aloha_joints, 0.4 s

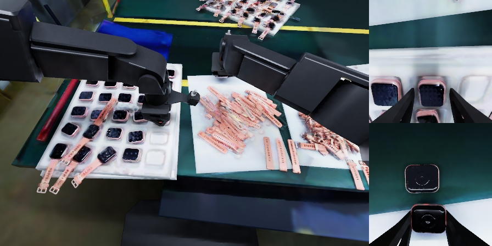R joints -57 16 70 -67 -62 -51 63, 699 -123 15, 35 -3 -93, -7 -100 1, 43. L joints 81 -30 -109 100 71 -18 -67, 483 91 53, -2 -1 -100, -100 6 2, 48. Torso joints 140. Base. Camera 219 26 464, 51 0 -86, 0 -100 0
[1.413, -0.516, -1.901, 1.749, 1.238, -0.319, -1.173, 0.48, -0.996, 0.284, 1.226, -1.177, -1.078, -0.887, 1.105, 0.43, 0.140, 0.000, 0.000, 0.000]

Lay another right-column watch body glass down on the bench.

[1.413, -0.515, -1.901, 1.747, 1.225, -0.320, -1.167, 0.38, -0.989, 0.281, 1.219, -1.176, -1.084, -0.880, 1.105, 0.32, 0.140, 0.000, 0.000, -0.001]
